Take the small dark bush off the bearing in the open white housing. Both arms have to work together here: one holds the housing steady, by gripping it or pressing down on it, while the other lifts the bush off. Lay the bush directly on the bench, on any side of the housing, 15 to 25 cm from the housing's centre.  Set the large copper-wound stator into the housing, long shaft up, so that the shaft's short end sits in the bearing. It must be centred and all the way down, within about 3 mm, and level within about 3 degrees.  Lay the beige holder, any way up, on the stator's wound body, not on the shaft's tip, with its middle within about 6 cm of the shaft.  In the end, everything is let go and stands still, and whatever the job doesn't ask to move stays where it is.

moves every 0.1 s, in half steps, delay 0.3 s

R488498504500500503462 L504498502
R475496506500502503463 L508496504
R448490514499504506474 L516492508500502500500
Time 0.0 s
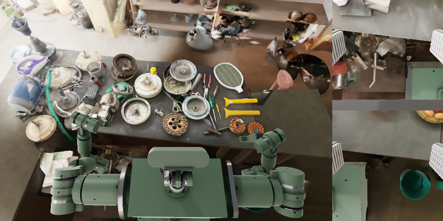C561 R615781353502596529600498499087e620768305 L396778376500595531600500500087e391763319

R424486519500504510494e469488533 L522488513
R400482527501506514507e455484536 L530482517497504500500
R385478530499508516500 L537480520
R378476530499506516500 L544476529500506500500
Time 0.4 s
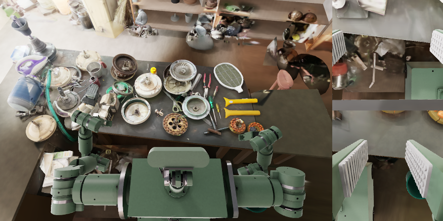C561 R606780355499596529600503497044e614767309 L399777377500595531600500499087e392761321

R377476532499506516500 L549476533499508498500
R375480533500508517500 L555476537499506498500
R377482532500508517500 L557476540498506501500
R375484530500510517500 L557480543
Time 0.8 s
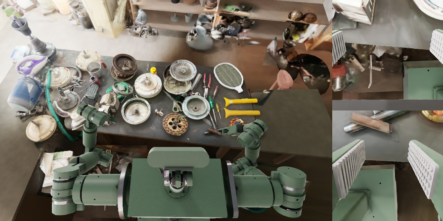C561 R581775361489595529599514491048e600763315 L407773382501596529600500495087e398757328

R377488532502510516500e453486500 L556482546500504500500
R377492532503510518500e461490494 L553486548499506498500e513468528
R377498532503514518500 L553488548499506498500e512468526
R377504532504514519500 L551492549500504500500
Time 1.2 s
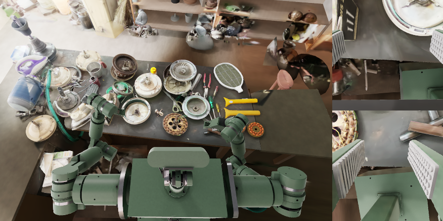C561 R553771369478593531595528483048e586759316 L420768391502596528600500491087e404750335

R377508532507514520500 L551494552500504500500
R379518532506518518500 L549496553501504502500
R381524531507520520500e487504480 L549498553503504500500
R384530531510520520500e497508480 L547498550
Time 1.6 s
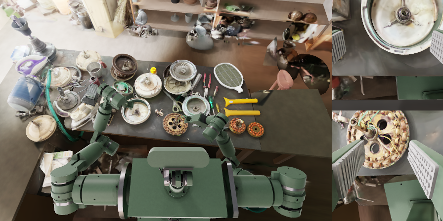C561 R526771377468587537587542475048e577758313 L431766403504596528599500487087e408743341

R388538533511522519500 L543498548500504500500
R385540533511522519500 L538498541
R388542531511522519500 L533498535500504500500
R407536526511520514500e483490500 L526498528
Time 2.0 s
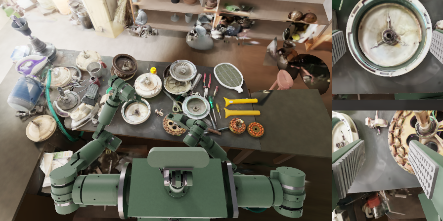C561 R499776386462578549574558465048e573759307 L442766414505596529599500485087e412737345

R424530519508516511500e486484515 L519498523
R450518517506510508500 L516498515
R470512510504506505500 L512498509
R485504504 L505500504
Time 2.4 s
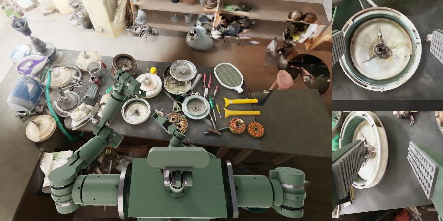C561 R476784392461568562558570459048e568758303 L448766422505596528599500483087e416731348

Re504496512
Re507498512
hold
hold
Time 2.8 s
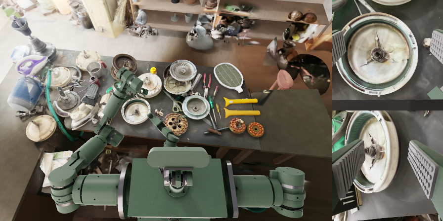C561 R470786394461565565554573459048e566756303 L450766424505596529598500483087e417729348

hold
R496506501 L496510498498502501460
R493512500 L492522493496502501460
R486522501500504500500 L486544485491500502465
R480530503499506498500e490484517 L481562481487500502485
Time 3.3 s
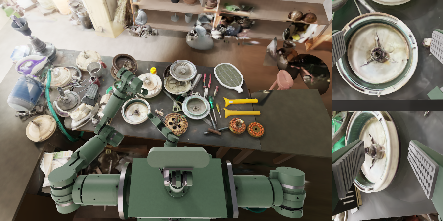C561 R470786394462565566554573459048e566756305 L450766424505596528598500482082e417729348

R475536506499506498500e491480524 L475582476482500503500
R475538513 L469594471481500504500
R480532517 L475590476485500504500
R487524522500502500500 L485584484490500503500
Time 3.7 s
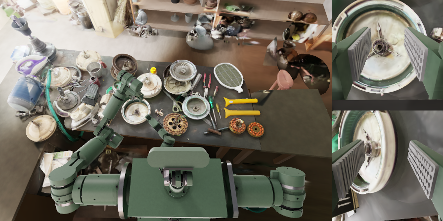C561 R466792395464566566553573457048e564754306 L447777420504598520598500482038e415732347

R490518520 L493570490
R492516516e499482526 L496554498
R495512514e503484528 L499538498
R498508514 L499528498
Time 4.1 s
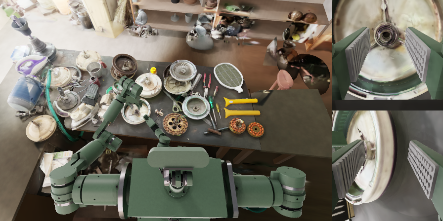C561 R462799399465565567553573456048e561750308 L443796416502599511598500482040e413738344

R498506507 L499514498
hold
hold
hold
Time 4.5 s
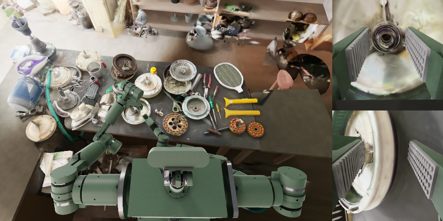C561 R461801401465565567553573456048e560747311 L443804416502599510598500482040e412741342

R500498500500500500495 L498500501500500500495
R500498500500500500495 L498500501500500500495
R500500500500500500493 L500500500500500500495
R500500500500500500493 L500500500500500500493
R500500500500500500493 L500500500500500500495
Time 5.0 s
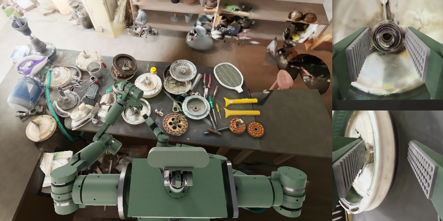C561 R461801401465565567552573456046e560747311 L442804416502599510598500482037e412741342

R500500500500500500493 L500500500500500500493
R500500500500500500493 L500500500500500500493
R500500500500500500493 L500500500500500500495
R500500500500500500493 L500500500500500500493
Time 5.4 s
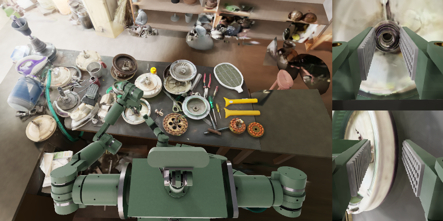C561 R461801401465565567552573456035e560747311 L442804416502599510598500482027e412741342

R500500500500500500495 L500500500500500500495
R500500500500500500495 L500500500500500500495
R500500500500500500506 L500488500500500500506
L500476500
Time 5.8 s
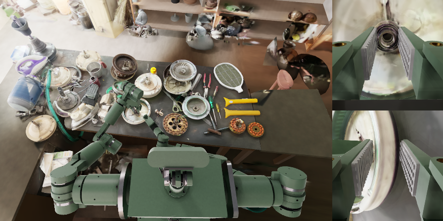C561 R460801401465565567552573456030e560747311 L442804416502599510598500482023e412741342

L501458502
L501444502
Re509494518 L501454502
Re511492522 L501470502
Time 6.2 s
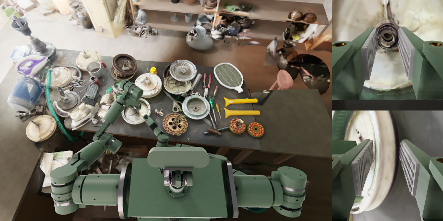C561 R460801401465565567552573456030e560747312 L442800416501599510598500482023e412740343

L501486502
L501496502
hold
hold
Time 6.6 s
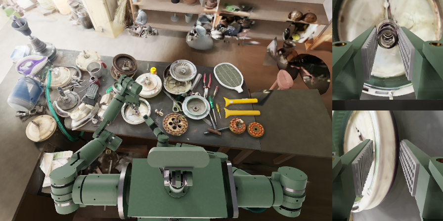C561 R460801401465565567553573456030e561746314 L442792416501599510598500482023e413736345

R501500502500500500520
R502500499500500500520
R500500500500500500515 L503496498
L505492494
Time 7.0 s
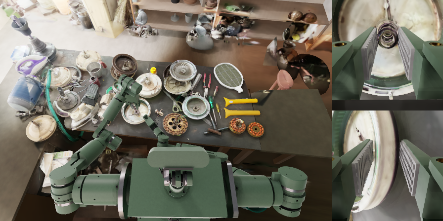C561 R460801401465565567553573456032e561746314 L442792416502599510598500482023e413736345

R504490492e512498516 L510484487
R508482484e520500520 L514480482
R519462471 L523480473502506499500
R528446457500498500500 L531482465502512499500
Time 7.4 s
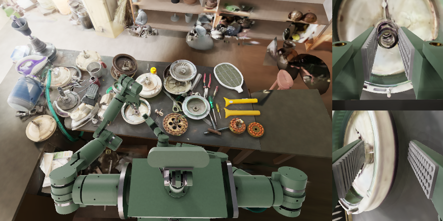C561 R461801401465565567552573456048e562746314 L443790415502599510598500482023e413736345

R550438453496486495500 L538494454500518500500
R571432452492476493500 L544502448500524500500
R587430456491468492500 L546504444500526500500
R597434460489462488500 L546504444500528500500
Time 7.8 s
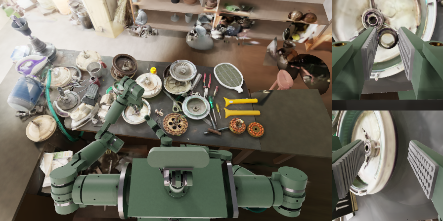C561 R466791393464566566555572457048e570749318 L449786408503599511597500476023e416739343

R604440465488466487500 L547504445499528498500
R607442466489468486500 L546506444498526501500
R609452466493472483500 L541514447500524500500
R613462471494476482500 L540520453500522500500
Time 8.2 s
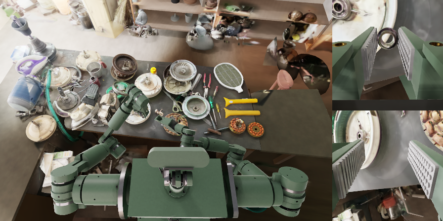C561 R486777383455575549570563467048e588751326 L459787396505599510590500456023e419744339

R617472473496480481500e540490513 L530534463500516500500
R620480474496484478500e530496507 L521544472500512500500
R619490472498486477500 L510548483498508501500
R622494477499488476500 L504550495
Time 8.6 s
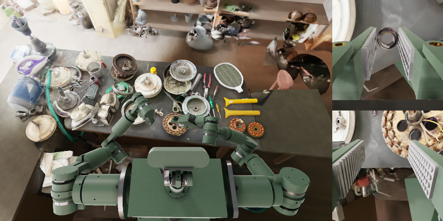C561 R512768375458584535584550480048e601746334 L468790385506599509581500442023e422748335

R621496478499490476500 L499550498
R618498478501490477500e524506495 L499546498
R599500482500492480500e514510492 L499536498
R578500484498494484500 L497528500
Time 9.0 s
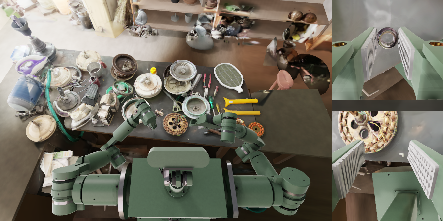C561 R539766369472591529594533488048e609745335 L470801382507599508578500438023e420753331

R554498490499496488500 L497520500
R532498493501498494500 L499514498
R516500498 L500506500
hold
